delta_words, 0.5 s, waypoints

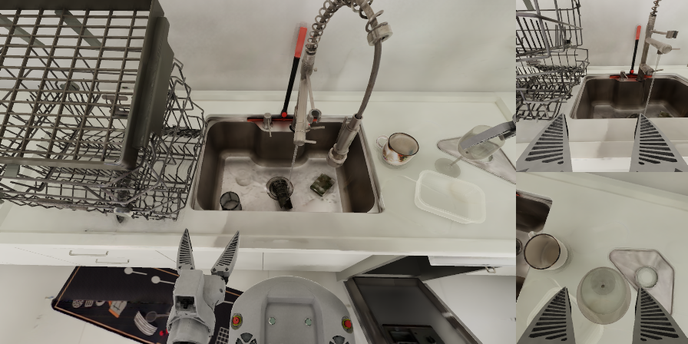R 634 546 419, -5 98 21, 97 0 24, 115. L -122 598 169, 3 38 92, 100 1 -4, 119. Camera 931, -1 86 51, 100 1 0

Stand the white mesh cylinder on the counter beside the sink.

R left 50 up 73 near 29 tipaway 2 ccw 9 tipleft 5 close 5
